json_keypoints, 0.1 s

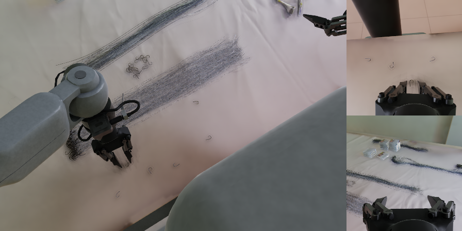R 299 -454 226, 76 29 -58, 37 -93 1, 89. L 239 83 12, -50 4 -87, 9 100 0, 25. Camera 116 17 1091, 15 -9 -98, -52 -85 0
{"right": {"points": [207.7, -489.2, 295.7, 278.9, -403.4, 225.4, 319.0, -505.2, 226.7]}, "left": {"points": [298.7, 77.2, 116.1, 241.0, 104.8, 12.1, 237.0, 60.2, 12.1]}}

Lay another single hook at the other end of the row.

{"left": {"points": [299.8, 73.8, 130.8, 240.3, 97.7, 26.9, 239.2, 51.9, 27.0]}}
